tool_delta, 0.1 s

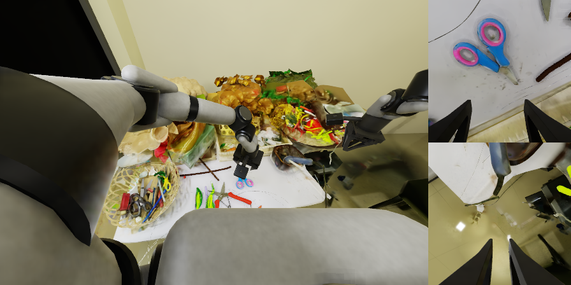R 470 360 325, -1 100 -1, 46 1 89, 16. L 131 491 337, 1 100 7, -90 -2 44, 52. Base. Camera 574, 0 72 69, 100 0 0

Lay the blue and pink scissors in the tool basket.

R500500500500500500501 L521495520502506514495 B500500500
